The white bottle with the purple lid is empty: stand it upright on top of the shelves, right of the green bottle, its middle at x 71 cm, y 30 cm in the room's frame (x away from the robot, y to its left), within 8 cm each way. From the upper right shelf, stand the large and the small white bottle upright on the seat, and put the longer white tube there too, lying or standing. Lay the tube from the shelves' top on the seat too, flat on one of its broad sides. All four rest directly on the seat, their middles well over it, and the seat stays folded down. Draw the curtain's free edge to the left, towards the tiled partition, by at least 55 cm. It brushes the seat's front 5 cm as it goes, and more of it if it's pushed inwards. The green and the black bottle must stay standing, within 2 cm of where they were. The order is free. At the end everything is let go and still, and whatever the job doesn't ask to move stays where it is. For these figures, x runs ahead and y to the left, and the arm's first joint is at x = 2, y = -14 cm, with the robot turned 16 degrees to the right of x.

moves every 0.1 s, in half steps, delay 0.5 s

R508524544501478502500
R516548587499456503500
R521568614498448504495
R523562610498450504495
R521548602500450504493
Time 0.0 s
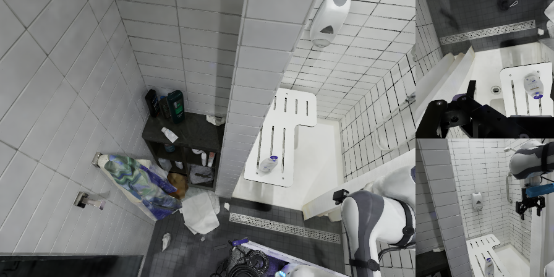C562 R628705289508600501408507538088e588658177

R521552602500450504500
R518562606499450503500
R517566604499448503500
R515570601503448505495
R515574601504450507495
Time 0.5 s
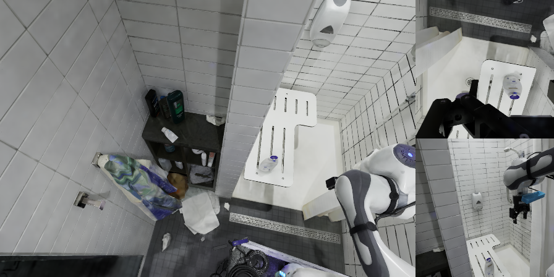C562 R632717311505600503400505498083e598647192

R510584597505452509495
R505588596505452509500
R502594591508454509500
R502596583509456511500
R496602578509458515500
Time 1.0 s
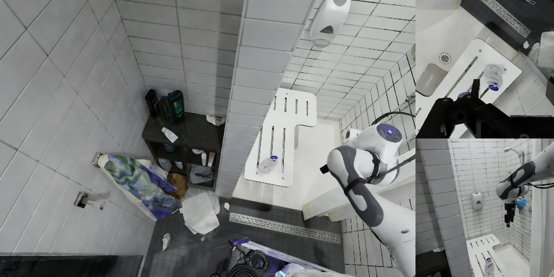C562 R636734337500600505412502452078e607640220

R497606575508460516500
R494610570509464518500
R489610566510466520500
R485612556509466523500
R485616552507468524500
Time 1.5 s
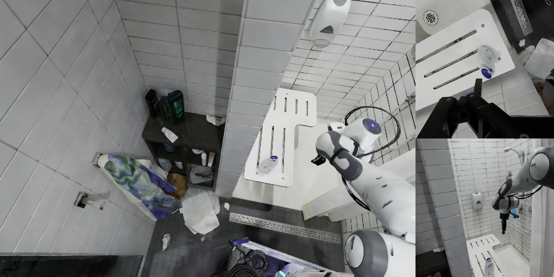C562 R637759359489599509441500420075e611644250

R483618548507472526500
R483618548507472526500
R484614547504472526500
R483614548503472524500
R484598543501476521500
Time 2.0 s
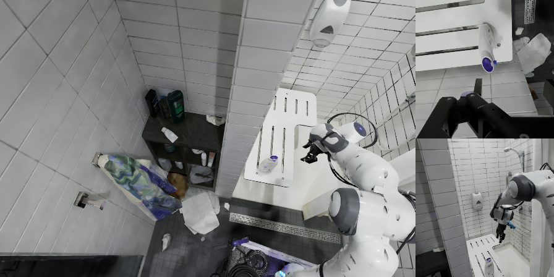C562 R634789374469595509470499404075e616660277

R489582535500480519500
R496534521501490509500
R504506510
R499490498
R496496498
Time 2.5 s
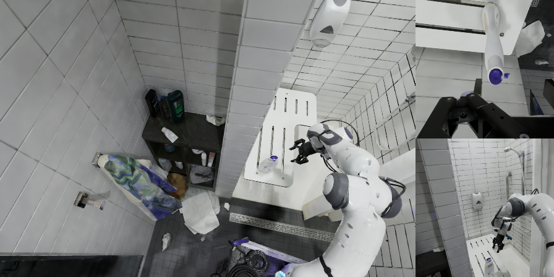C562 R629819385448585502496499400075e629687295

R501506497
R502504499
hold
hold
hold
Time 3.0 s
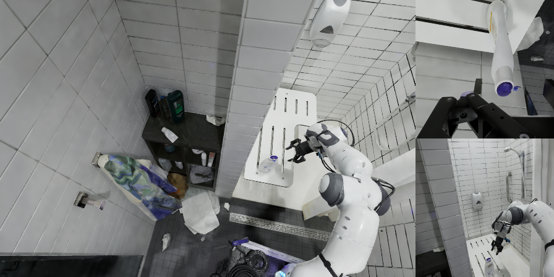C562 R628826388443582499502500400075e632700299

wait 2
R484528501
R468558501
R452584502
R448584504
R458560507
R468546506
R479532504
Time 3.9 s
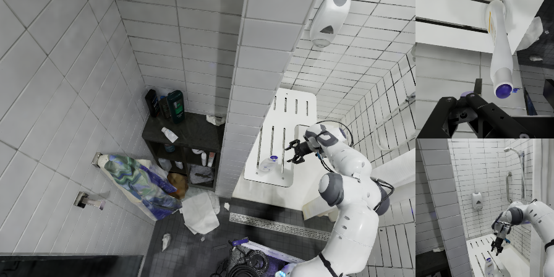C562 R627829388443582498502499400075e632702300

R483526503
R491512505501500502460
R498504504501500502460
R501498502500500500460
R500500500500500500460
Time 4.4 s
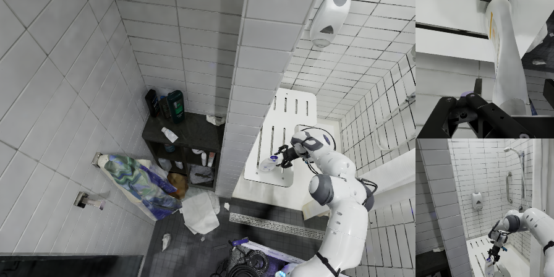C562 R616847388443582498503499400075e629713303

R498500501500500500460
R500500500500500500460
R500500500500500500462
R500500500500500500462
R500486500500500500462
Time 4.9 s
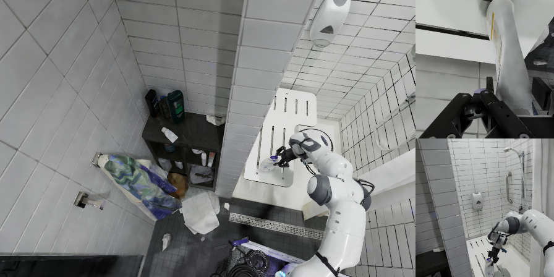C562 R614849388443582498503499400047e628716303

R500472500
R499442494
R497426488
R495424480
R494434475
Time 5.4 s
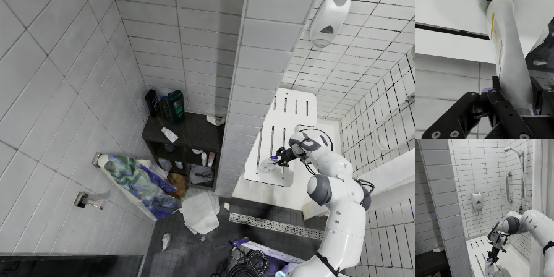C562 R614849388443582498503499400038e628714303

R494466483
R499490494
R498504501
hold
R499496506
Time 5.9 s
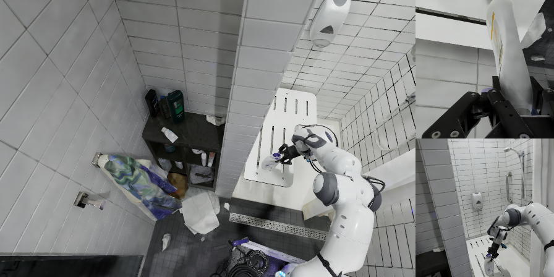C562 R614834386443582498503499400038e628702301

R498496504
hold
hold
hold
hold
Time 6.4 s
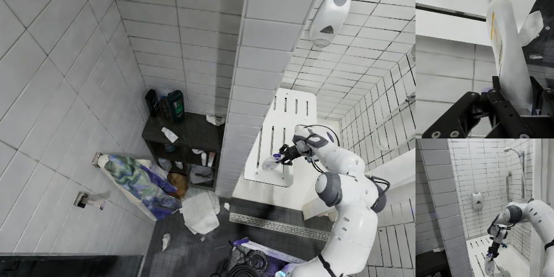C562 R613832384443582498503499400038e628697300

R485482479500506496490
R468466456499512491490
R445442426500520481490
R433430414499524479490
R429428408498524478490
R433430410497524480490
R429432419497524480490
R419430423497522483490
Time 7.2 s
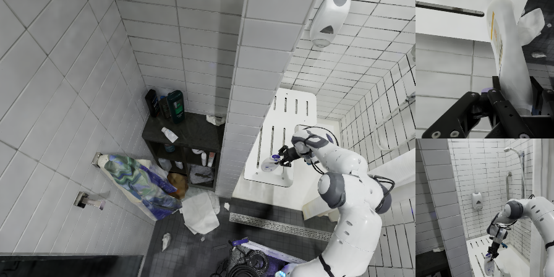C562 R609827379446584501496499400038e625688296

R409430436497518488490
R406432443499518491490
R403436454499516494490
R398436460500514496490
R389438472502512499490
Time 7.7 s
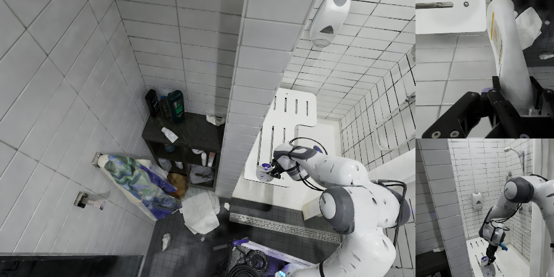C562 R590809357462592509475499403038e610660279

R389440477503510501490
R389442484501510502490
R389438491501510502490
R389434503503512501490
R388432508502514503490
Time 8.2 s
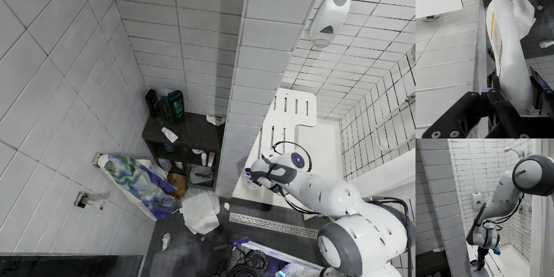C562 R563791344468594512461499408038e597647260

R392428520502514503490
R397428528501514502490
R401424542503518501490
R401426549503518501490
R405426556501518502490
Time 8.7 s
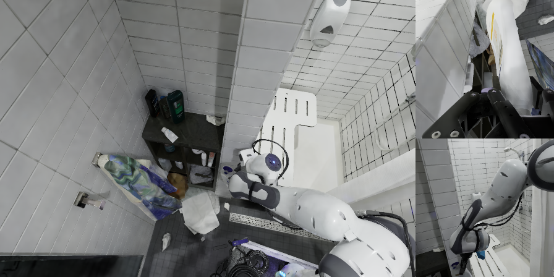C562 R533775341468593516453499412038e592644249

R408424561501520502490
R416420573503526501490
R418424576504532502490
R441434588507542503490
R463444596507548503490
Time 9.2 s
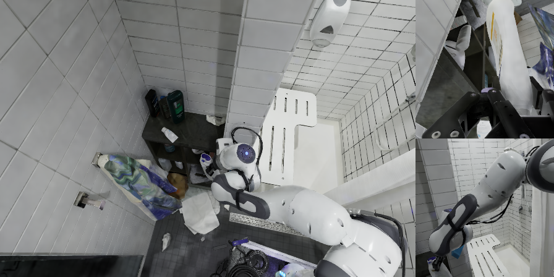C562 R507756349468592523440499420038e588645250

R493462591508552502490
R506472586511552503490
R525486579513552502490
R532492574512552500490
R539496575511554498490
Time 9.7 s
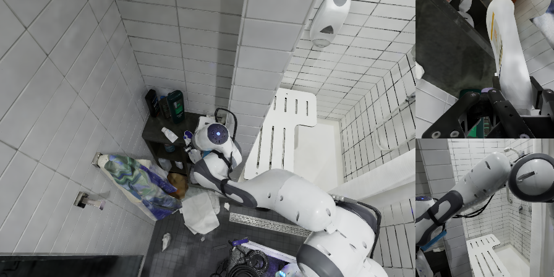C562 R488737368473590534419498441038e581650258

R539494575512554500490
R536502570511550498490
R535506565512546497490
R520518544508530498490
R506524525506514499490
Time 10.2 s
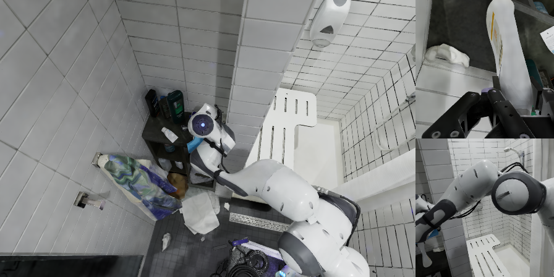C562 R494732388492586550401499486038e573657265

R501522509
R500514507
R497506502
hold
R497496502502500499531
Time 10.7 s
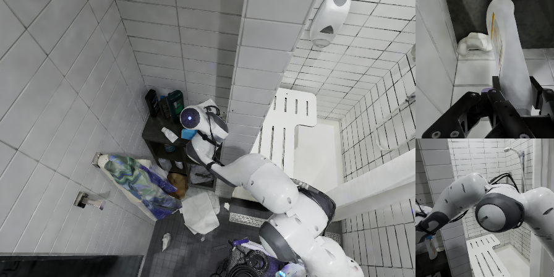C562 R502736402513583555403500523038e565666271

R497498502502500499531
R497498502502500499531
R498500501502500499523
R499502503500500500513
hold
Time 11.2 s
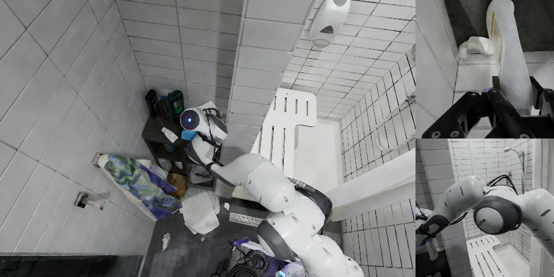C562 R503739403513583555403500524038e565667272

hold
hold
hold
hold
R497478483
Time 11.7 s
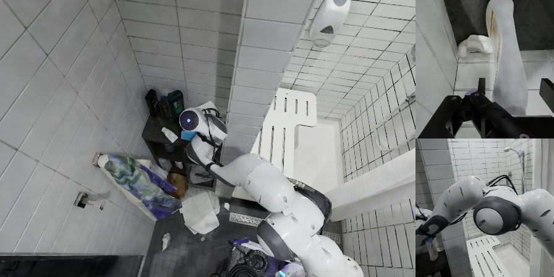C562 R502738403514582556403500524068e564667272

R492454468
R477432444499488498500
R465428432501478497500
R455466446500464500500
R450500468500454500500
R448532488501452502500
R447534490501452502500
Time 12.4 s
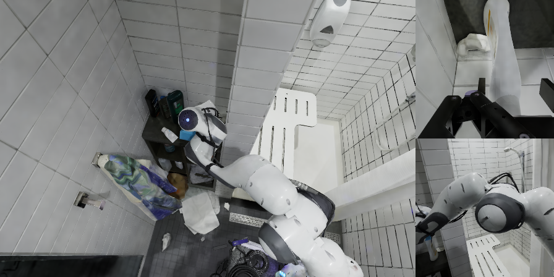C562 R500732400512582556403499522068e565665270

R441540492504452502495
R441546499505450504495
R439562507509452506500
R436566511510452508500
R432572516514454510500
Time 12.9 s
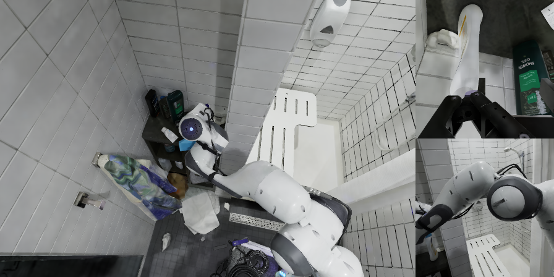C562 R487728390492582557401501486068e570659265

R429576522515454512500
R439570523513462513500
R446558519510468513500
R470524509506482506500
R488502500
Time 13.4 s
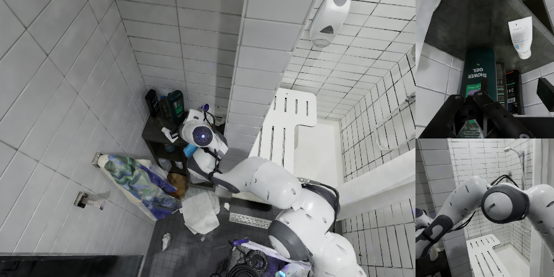C562 R471742390464577553417500444063e570666274

R499490494
R499496494
R501504497
R501504497
hold
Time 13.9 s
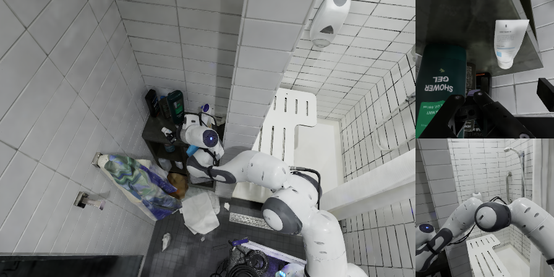C562 R459757395444568548434500424063e571682289

hold
hold
hold
hold
hold
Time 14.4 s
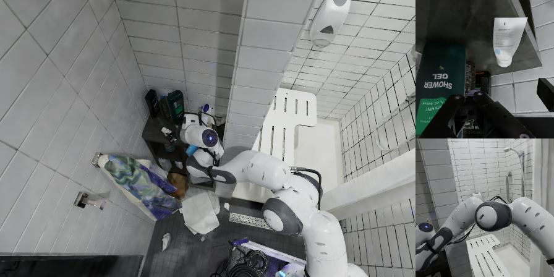C562 R459756394445568548435500424063e571682288

R486524511500502500500
R472550520
R458572531
R458572535501502502500
R469552533
R475540525
R483526518
R489522516
R492512510
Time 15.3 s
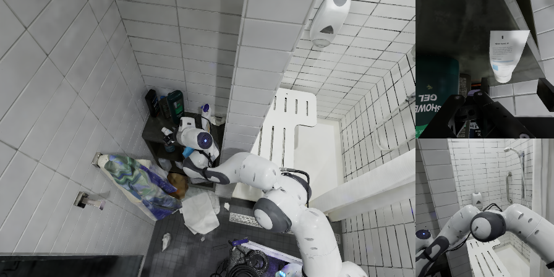C562 R454767397445569548434500425063e566691290

R493506504
hold
R499502503
R498504501501500502460
R498504501501500502460
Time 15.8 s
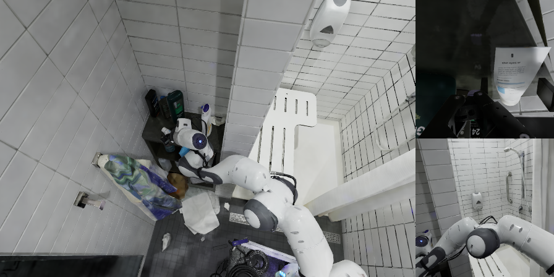C562 R449776402446568549433500426063e561705292

R498502501500500500460
R501500502500500500460
R501500502500500500460
R500502500500500500460
R500502500500500500460
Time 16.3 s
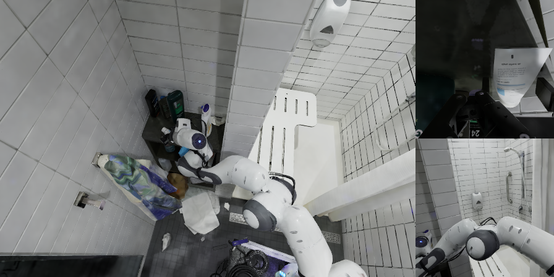C562 R449776402445568549433500426055e561706292

hold
hold
R501484497
R501470494
R508448479
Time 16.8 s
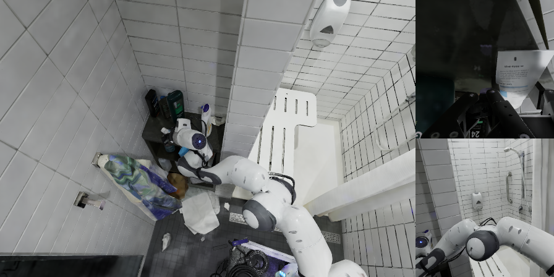C562 R448776402445568549433500426040e560706292

R514438466
R520442452
R522456449
R515484467
R507498489
R502504503
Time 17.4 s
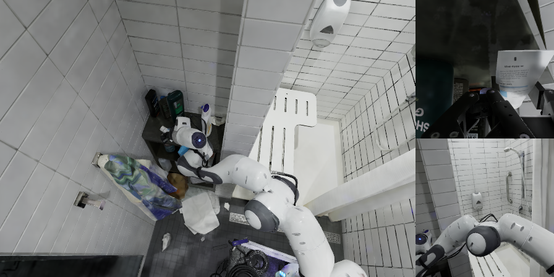C562 R449769400445568549433500425040e561700291

hold
hold
hold
hold
R524496478494514494490
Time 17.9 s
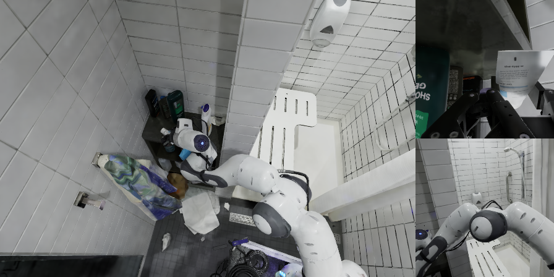C562 R452761393445568549433500425040e565686287

R549492458488530488490
R571484433483542484490
R578484424479548485490
R591498427480550487490
R597500428482550490490
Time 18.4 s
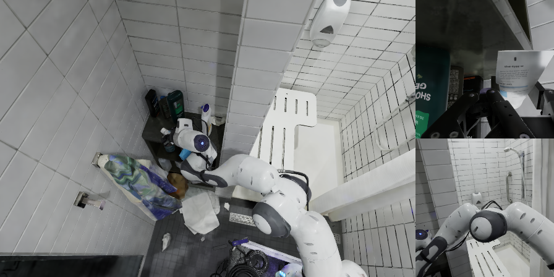C562 R452762393446569549432500427040e564684285

R606506428484548493490
R614510425485548495490
R618520432491546496490
R617526435493544497490
R617536442499540498490
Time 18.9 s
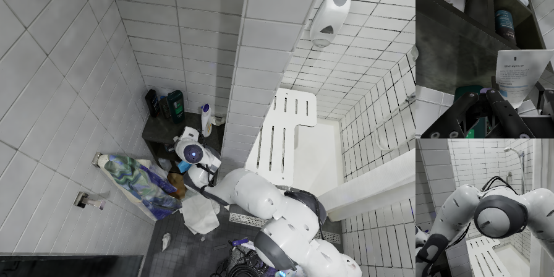C562 R471759377476582552409499459040e561665266

R620538447503536501490
R619542450506534501490
R617544449504534500490
R617542454506534499490
R614542453506534499490
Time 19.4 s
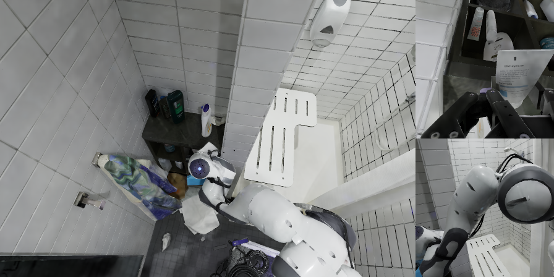C562 R500764360500587548400500501040e568653252

R617550461506532499490
R616554471505530497490
R612564487505526497490
R609570498505524497490
R605580515505520497490
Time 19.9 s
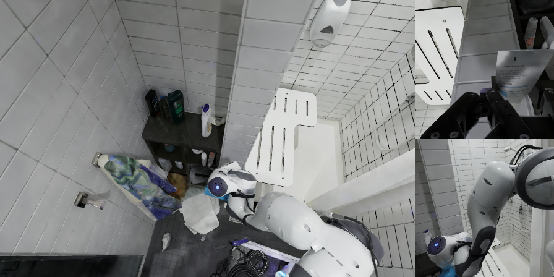C562 R531775348517585549406500533040e576647247

R597582525505516497490
R590586539503514498490
R584586549503512498490
R581588556504508500490
R580588557504508500490
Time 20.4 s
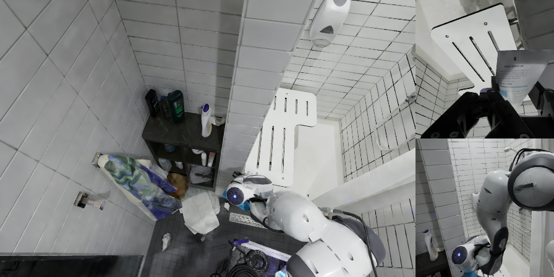C562 R562791343532582547418500557040e574650251

R581590556503508498490
R581588558503508498490
R580588557503508498490e495616571
R581588556503510498490e501624563
R580590554503508498490
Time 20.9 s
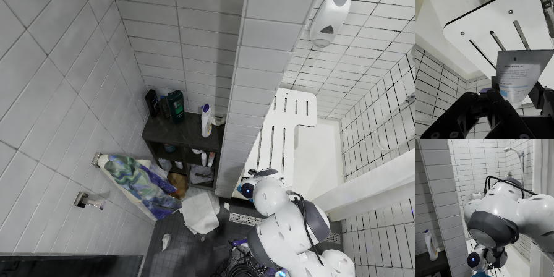C562 R586814354540580545425500566040e557670267

R579590555505506497490e480680517
R575590557507504496490e523636530
R584588556505508497490
R588584566505506497490
R585588565506504494490e588584544
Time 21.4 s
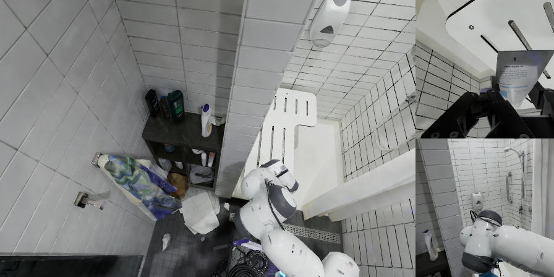C562 R609836367547578542432501573040e553701284

R578596553507502493490e576604521
R574596551506500491490
R561578549506498494490
R552564546505500497490e612538525
R528552523
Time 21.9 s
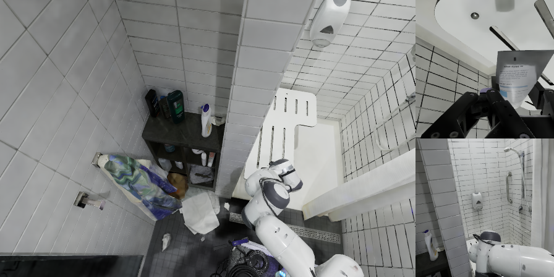C562 R631858381552573543437500577040e563731294

R506540517
R498526508
R501520502
R501510502
hold
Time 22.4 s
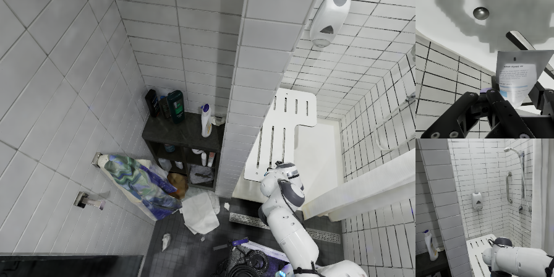C562 R648880390557569545437501578040e585749299

R498500501500500500528
R498500501500500500528
R500500500500500500528e512492504
R500500500500500500520e512492504
R501500502500502500511
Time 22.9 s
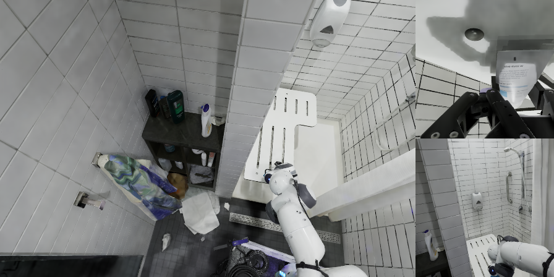C562 R648885392557568546437500578040e595751300

hold
R496502498
hold
hold
hold
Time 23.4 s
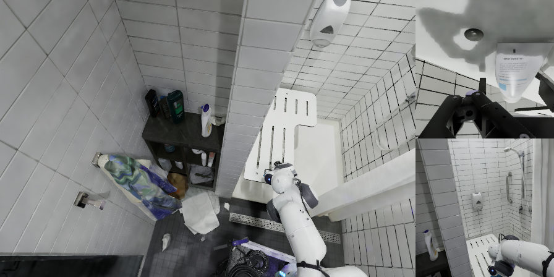C562 R649885392557568546437500578067e596751301

hold
hold
hold
hold
R489470490496506505500
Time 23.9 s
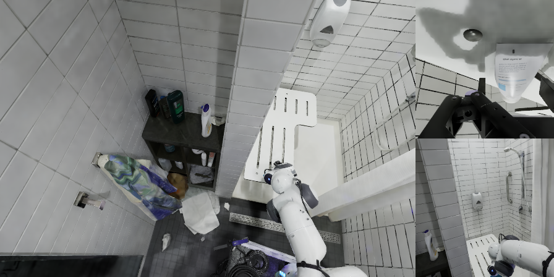C562 R648885392557568546437500578068e596750301

R477440481493512511500
R453404461490514514500
R437396443490512514500
R422404423490510511495
R420408425492506510495
R420412425493504507492
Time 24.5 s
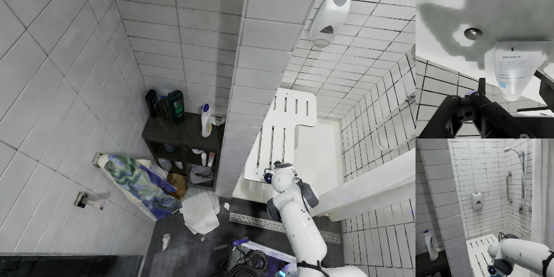C562 R647882391557570543440499580068e594745301

R422414426495504508500
R415416430496502505494
R410422431498498504500
R402432436500496500500e440420436
R397438439501494497500e438432430
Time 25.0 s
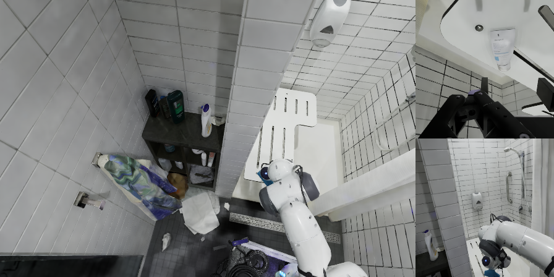C562 R628858377551579533446500584063e580712302

R388448447503492493500
R387452450505490492500
R387458457506488494500
R383462459507486493500
R377464472507484493500e457478435
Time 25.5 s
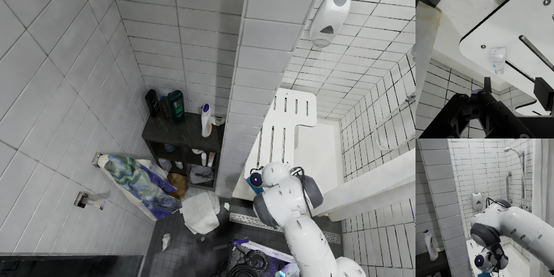C562 R603838360547582532444500583056e568687289

R374466482508484490500e458486439
R372468499507482493500
R374466512507480493500
R377470529506478494500
R377474536506478494500
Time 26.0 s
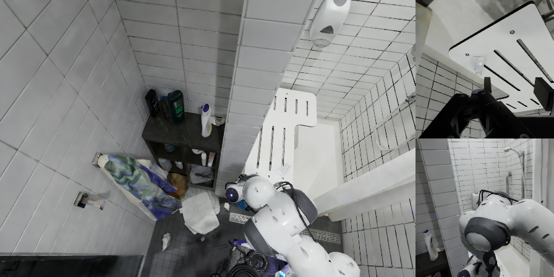C562 R571827348547578542433500574056e556675273

R373480546509472495500
R374482552510468494500
R381484559513458494500
R383486563516452495500
R406494558517450497500
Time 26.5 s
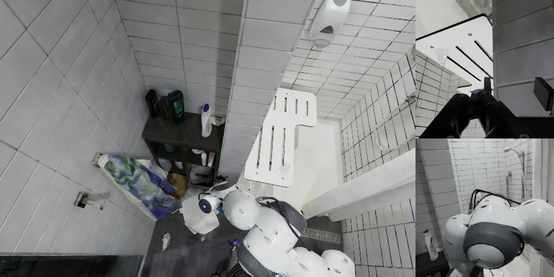C562 R537818349541572556419500559056e549674262

R420498554516454499500
R460500530508474502500
R487500513503492501500
hold
hold
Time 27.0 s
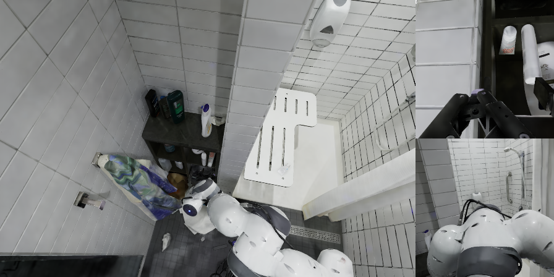C562 R505813361521563575403501526056e542682260

hold
hold
hold
hold
hold
